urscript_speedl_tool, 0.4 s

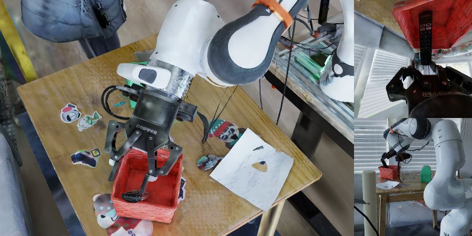R -84 638 361, -35 56 -75, 93 9 -37, 54. Camera 783, 0 78 62, 100 -1 0

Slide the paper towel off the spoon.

speedl(in_tool([0.073, 0.089, -0.151, 0.12, 0.63, 0.64]), a=5)
rq_move(98)
